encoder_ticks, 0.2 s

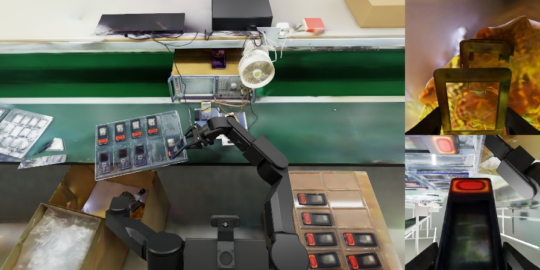R joints -84 2 70 -50 89 -58 -50, 487 164 900, -23 85 -48, -97 -26 0, 53. L joints 42 -45 -94 29 48 -30 -17, 377 532 342, 13 9 -99, -67 -72 -16, 53. Camera -123 48 1860, 56 3 -83, 2 -100 -3
1092,2074,2839,1476,3061,1390,1477,53,2529,1542,983,2382,2590,1710,1860,53

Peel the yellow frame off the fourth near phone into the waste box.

1092,2074,2839,1476,3061,1390,1477,42,2517,1572,981,2336,2586,1705,1880,50
